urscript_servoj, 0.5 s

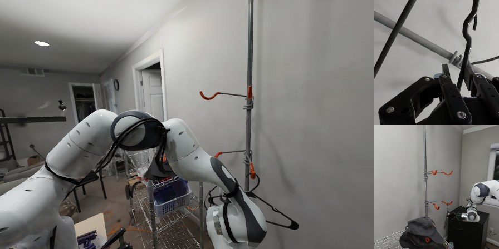R joints -21 46 -13 -111 121 96 -92, 687 -181 -24, 87 49 -3, -22 43 88, 25. Camera 135 -519 444, 59 79 -15, 80 -60 -4
servoj([-0.3591, 0.7990, -0.2308, -1.9305, 2.1111, 1.6826, -1.6062])
rq_move(182)

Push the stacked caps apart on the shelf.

servoj([-0.3594, 0.7928, -0.2317, -1.9397, 2.1094, 1.6810, -1.6082])
rq_move(185)
